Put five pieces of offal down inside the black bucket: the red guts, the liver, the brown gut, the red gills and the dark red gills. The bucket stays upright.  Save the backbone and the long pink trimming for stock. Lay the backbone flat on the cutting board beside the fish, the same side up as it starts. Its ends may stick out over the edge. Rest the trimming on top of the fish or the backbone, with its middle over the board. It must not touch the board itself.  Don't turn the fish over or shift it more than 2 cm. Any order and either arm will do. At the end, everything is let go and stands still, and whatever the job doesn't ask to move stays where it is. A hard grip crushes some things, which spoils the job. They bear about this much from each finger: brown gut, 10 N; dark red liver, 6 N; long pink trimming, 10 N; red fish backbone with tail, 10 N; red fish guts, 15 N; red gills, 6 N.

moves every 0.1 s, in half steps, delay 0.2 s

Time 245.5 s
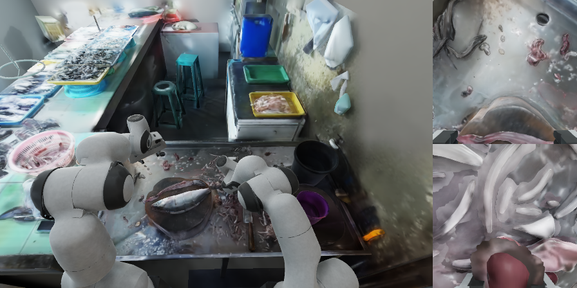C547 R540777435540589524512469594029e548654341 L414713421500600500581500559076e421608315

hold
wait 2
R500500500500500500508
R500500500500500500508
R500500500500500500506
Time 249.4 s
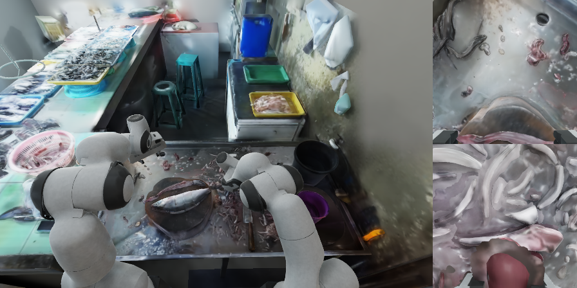C547 R540769434540589523512470595029e550647339 L414713421500600500581500559076e421608315

R501502504
R501502504
R501502504
R501502504
R501502504
R501502504
R499502504
R499502504
R499502504
R503476505
R505448504
R520410504501500502500
R537378501500502506500
R562362494499502510500
R580362484498502514500
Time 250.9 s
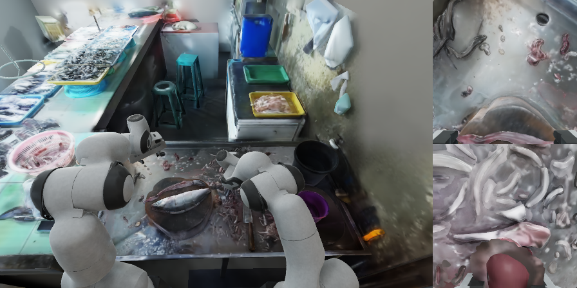C547 R540762437539589525513468594029e552643337 L414713421500600500581500559076e421608315

R591368475497502516500
R588376470497500518500
R584380469497500518500
R580382470497500518500
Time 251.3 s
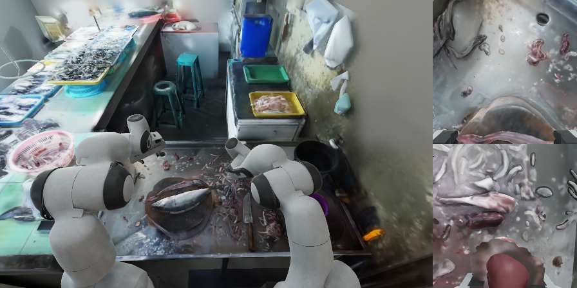C547 R554742440535590524518468593029e560632332 L414713421500600500581500559076e421608315

R578382471499500518500
R578382471499500518500
R581384472499500518500
R585388473499498516500
